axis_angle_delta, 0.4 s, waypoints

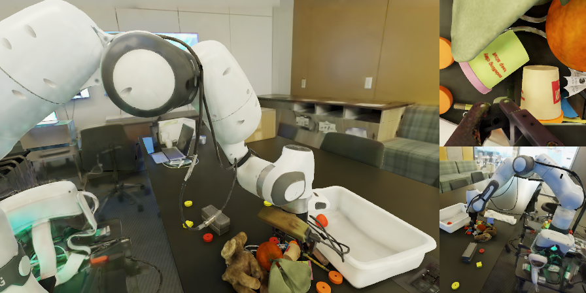R 669 -21 24, 0 1 -100, -33 94 1, 59. Camera 262 -432 552, 39 87 -30, 91 -42 -6

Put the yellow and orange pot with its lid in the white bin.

position: 0.3 0.1 -0.2; rotation: -0.44 -0.80 -0.41 0.6
